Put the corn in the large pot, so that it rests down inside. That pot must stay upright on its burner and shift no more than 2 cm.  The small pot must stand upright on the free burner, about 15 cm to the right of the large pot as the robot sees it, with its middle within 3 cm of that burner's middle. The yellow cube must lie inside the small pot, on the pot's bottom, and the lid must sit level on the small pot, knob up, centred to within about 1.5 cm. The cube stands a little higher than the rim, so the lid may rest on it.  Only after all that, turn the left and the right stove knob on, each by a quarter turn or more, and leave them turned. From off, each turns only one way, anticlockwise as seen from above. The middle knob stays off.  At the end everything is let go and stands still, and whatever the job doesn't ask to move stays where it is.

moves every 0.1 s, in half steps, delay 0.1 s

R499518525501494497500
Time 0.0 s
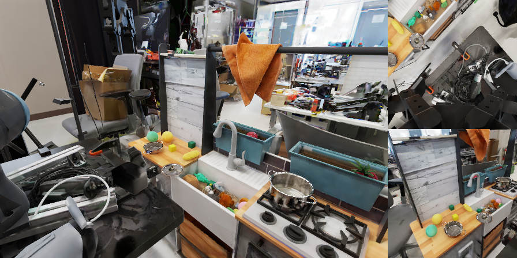C522 R460505377502600501500501400085

R497538550501486497500
R494566585502476495500
R493580601502472495500
R490596618503468492500
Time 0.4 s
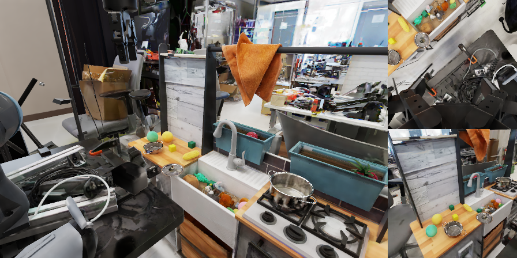C522 R460514389505600503512502401085

R491600624503466492500
R488604628502464490500
R488604628502464490500
R488606628502466490500
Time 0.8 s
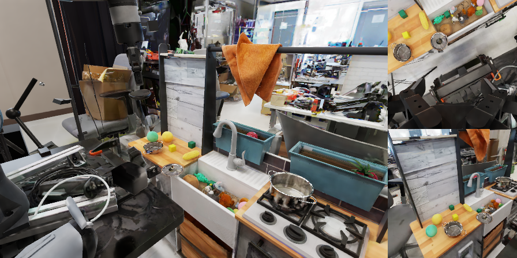C522 R459531412511599507533503406085

R488606628503466492500
R488606628503464492500
R488604628503464492500
R491598620503466492500
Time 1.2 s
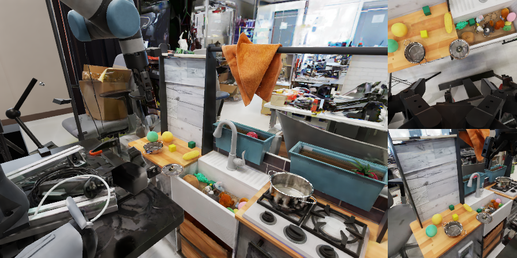C522 R458549436514598512553503415085

R492590613501468493500
R492574590501474493500
R492562575499478494500
R494544552500486496500
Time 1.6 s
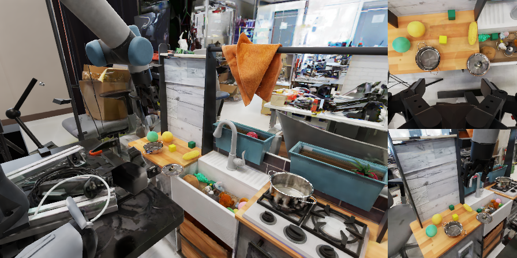C522 R457563453517597516567501426085

R496536542501488497500
R497522521502494499500
R495512509
R496504500
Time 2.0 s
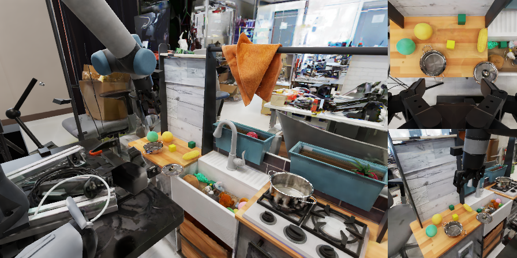C522 R457567459517597518570501429085

R497504499
R497504499
R497504499
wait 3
R521520499497502499473
R544540499499504498473
R577566499499508498474
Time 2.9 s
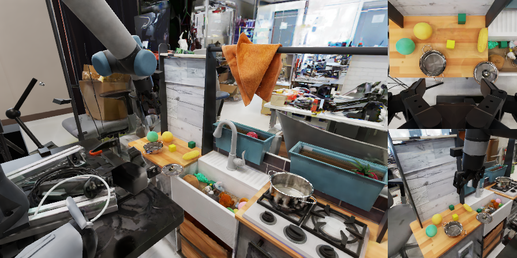C522 R459570459517597517570500428069

R593578500501510497489
R613594499501512497500
R620600500500512496500
R622602499500512496500
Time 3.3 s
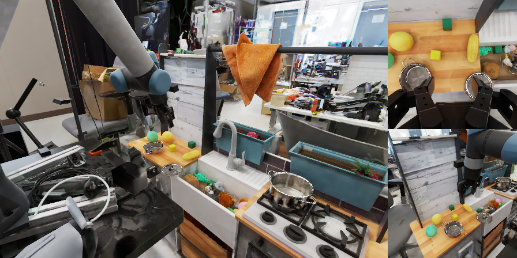C522 R477586459520597516565499424058

R617598499500512496500
R591590501501508497500
R567582501501506497500
R537568502
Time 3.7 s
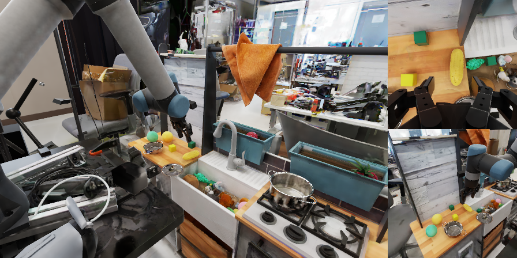C522 R494603459522596515561498421058

R525556501
R512530501
R509512500
R506498499
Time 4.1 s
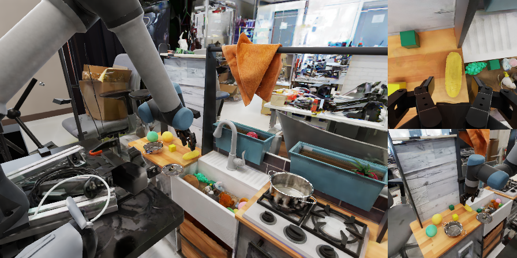C522 R496610459523596515560498420058

R504498500
R504498500
R504498500
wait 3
R504524503500502500500
R505548506500506500500
R507560505
R504552505
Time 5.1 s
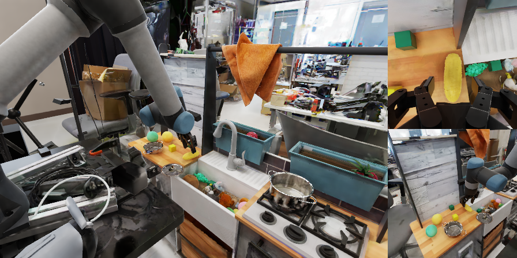C522 R498616460524596514558498419058

R504540503
R502534504
R501518502
R498508501
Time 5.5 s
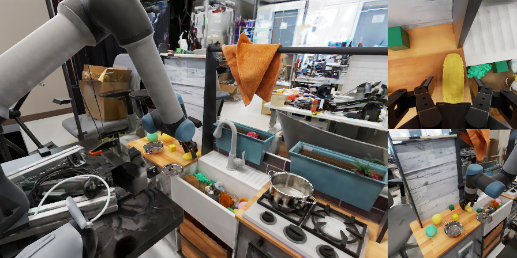C522 R498622461524596514558498419058

hold
hold
R497502499500500500460
R497500499500500500460
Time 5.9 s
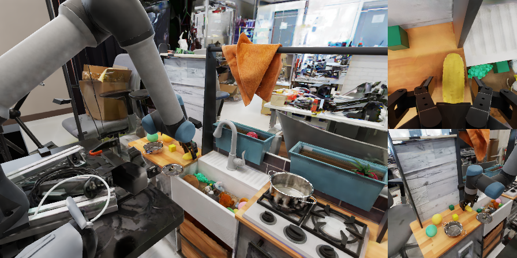C522 R498622461524596514558498419057

R497500499500500500460
R497500499500500500460
R497496499500500500470
R497492499500500500471
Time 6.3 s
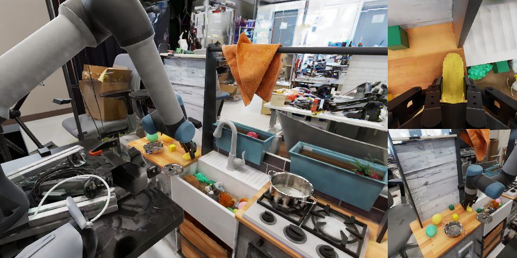C522 R498622460524596515558498419029

R495464498498500501471
R492440497500500500471
R488406494
R486392494
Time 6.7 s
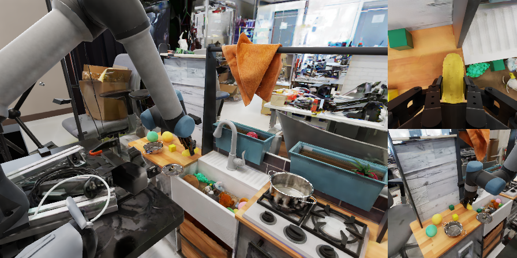C522 R497614460524596514558498419029

R495402471499500503490
R504426449
R527448407498502505490
R543452382498504505490
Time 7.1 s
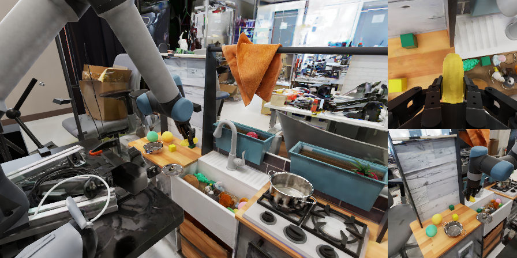C522 R497599452522597513558498419029

R571456371496504506490
R585458377496504506490
R597462383496504506490
R599462382499504507490
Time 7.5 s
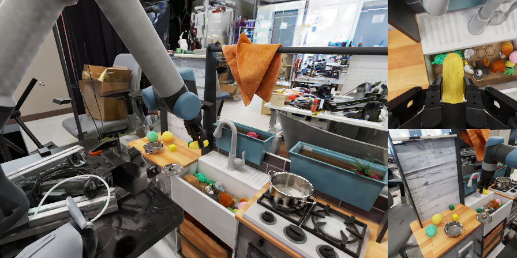C522 R511592429518598510556498417029

R601468383499504507490
R605470385499504507490
R606476387496504506490
R607478386496504506490
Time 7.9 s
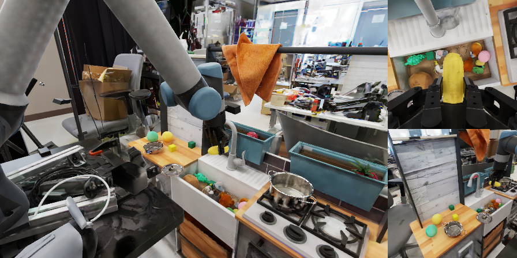C522 R529588408514599508554500416029

R602484389496504506490
R595488392498504505490
R574494409498504505490
R561496424
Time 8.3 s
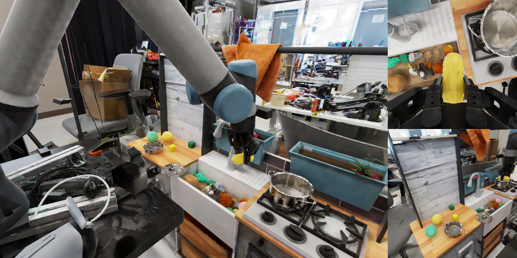C522 R546586389510599506552500414029

R544500443
R537500453499502503490
R521500474
R510500489
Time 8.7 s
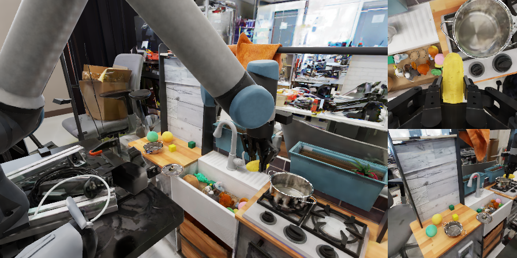C522 R553585381508600505550500414029

hold
hold
R526508499
R548516499497500504490
R580524500495500507490
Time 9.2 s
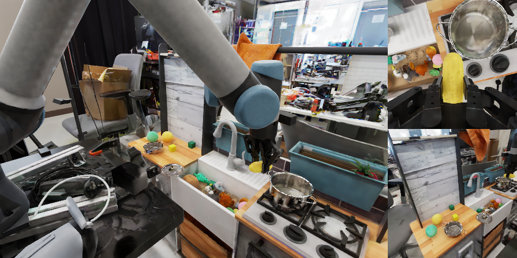C522 R556587381508600505550500414029

R589526500494500510490
R598532502494500510490
R596534501496500511490
R575550499497500508490
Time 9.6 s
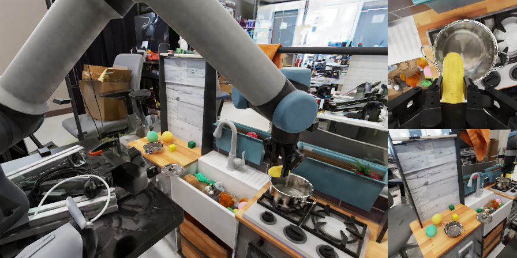C522 R573592381502600501550500414029

R553562499
R524564500
R513558498
R504544498
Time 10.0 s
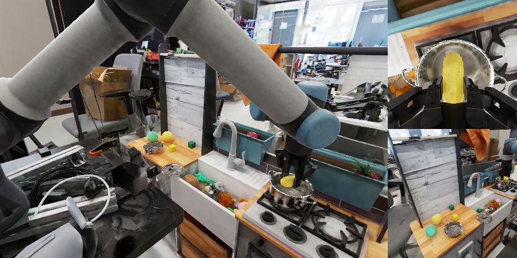C522 R579602381500600501551501414029

R502538499
R502526499
R501522497
R501514497498500501517
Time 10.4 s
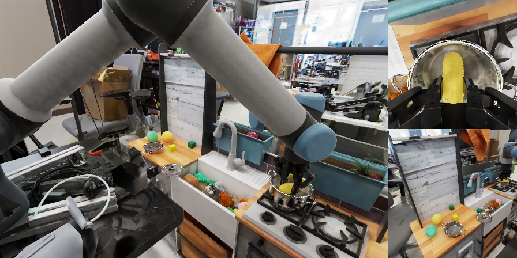C522 R579608381500600501551501414029

R502508499498500501517
R502502499498500501517
R500502500500500500511
hold
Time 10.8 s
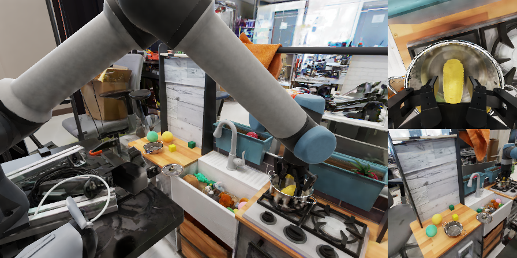C522 R580608381500600500550500414045

hold
hold
hold
R500472500
R500442500
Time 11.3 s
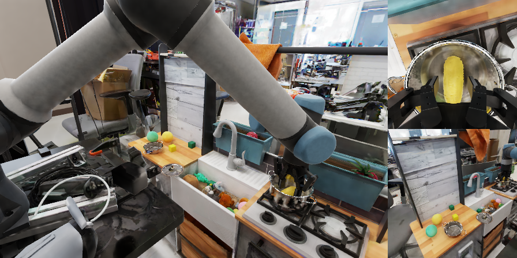C522 R580608381500600500550500414045

R500400500500500500507
R500380500500500500507
R483388502502500499506
R466408503
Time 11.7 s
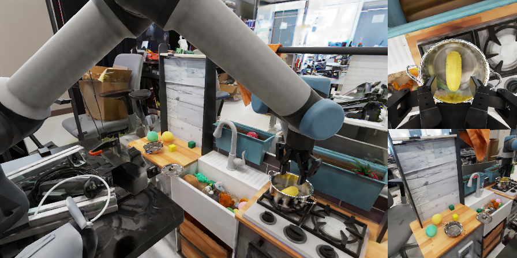C522 R579590381499600500550501414052

R417448516501498497500
R381470528500496496500
R355490549502496495500
R359492561502496495500
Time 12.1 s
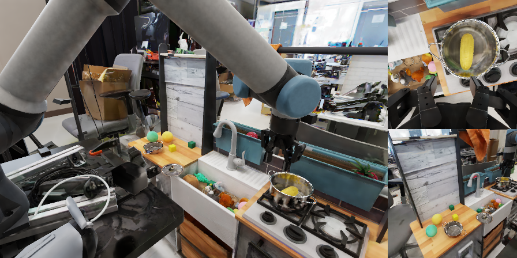C522 R560585385500600501552500415052

R367498579
R371500593503496496500
R379502604503496496500
R383504607503496496500
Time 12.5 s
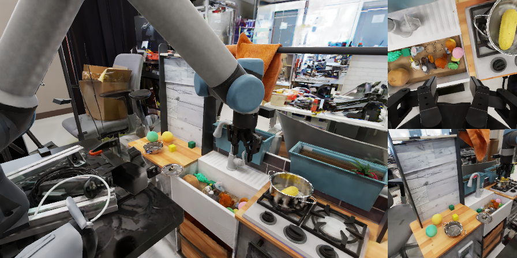C522 R536586400502600502554501416052

R389506611503496496500
R390510613
R394512617503496496500
R398514620502496495500
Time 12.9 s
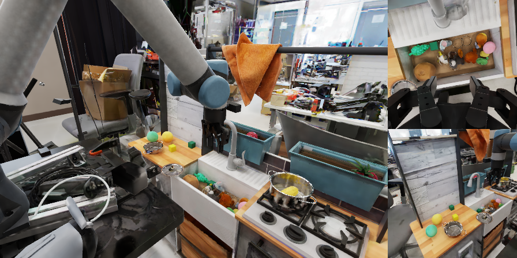C522 R517588420503600503555501417052

R405520625502496495500
R408524628
R414526630502496499500
R416526631
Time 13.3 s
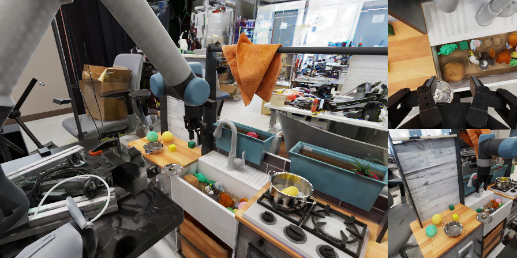C522 R500592443505600504557500418052

R414528630503496496500
R411530629503496496500
R408532617503496496500
R407534607
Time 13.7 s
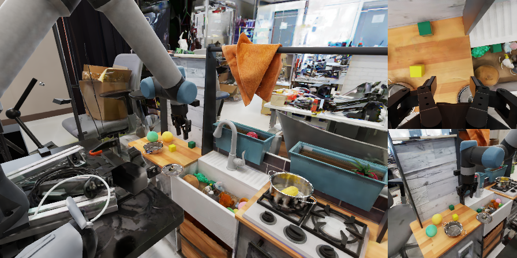C522 R484598466507600506560501420052

R426544577501498497500
R445554557
R474556530
R486552518
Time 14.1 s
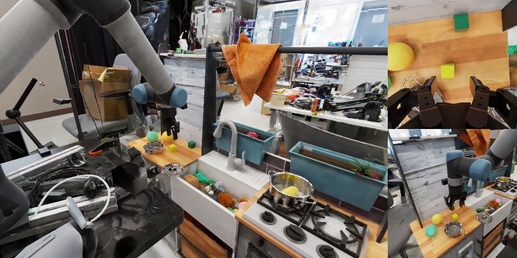C522 R473607478508599506560500420052

R499530507
R500512504
hold
hold
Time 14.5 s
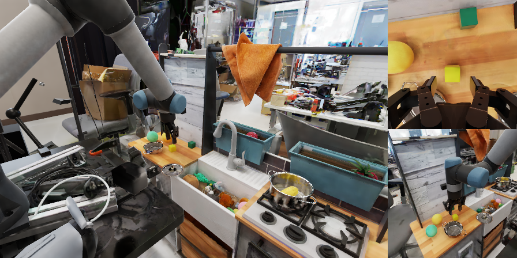C522 R473611478508599506560500420052

hold
R502520504
R503542507
R505554506
R504548503
R503536501
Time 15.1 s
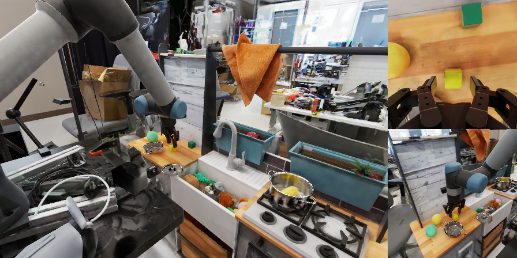C522 R474618479508599506560500420052

R503530501
R503516501
R502506499
hold
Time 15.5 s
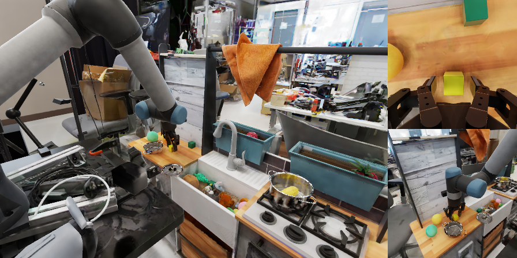C522 R474622479508599506560500420052

hold
R502500499500500500460
R502500499500500500460
R500498500500500500460
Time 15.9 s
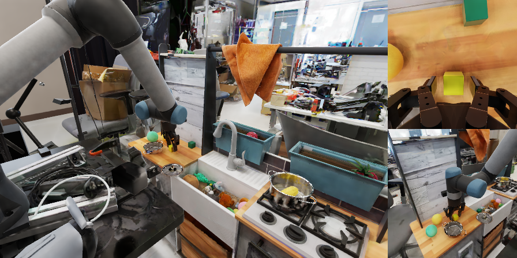C522 R474622479508599506560500420036

R500498500500500500464
R500494500500500500473
R500490500500500500473
R499464498500500500473
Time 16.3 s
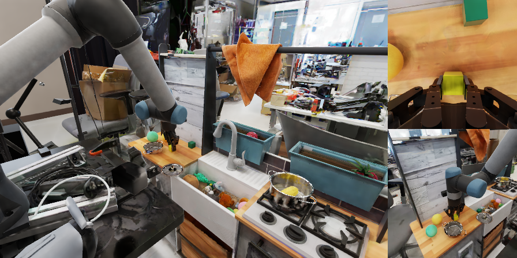C522 R474621479508599506560500420027

R499442498
R496412497
R495400498
R474424492500488500490
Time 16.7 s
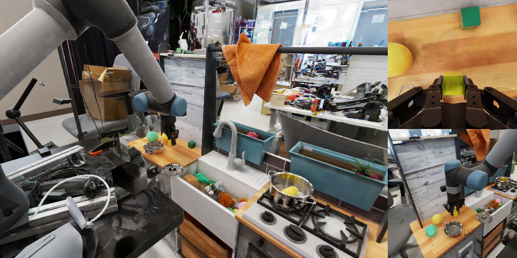C522 R473609479508599506560500420027

R453458489500478500490
R419492483500460500490
R401500483500452500490
R401504483500452500490
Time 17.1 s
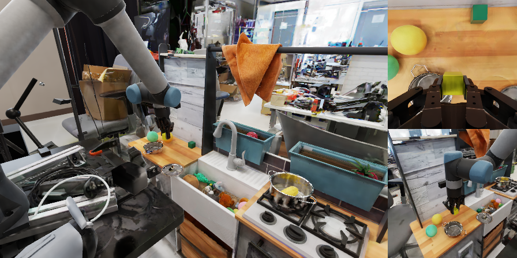C522 R462604476507600507575500434027

R413504486500458500490
R435502489502470499490
R443502492503474501490
R468498498503486501490
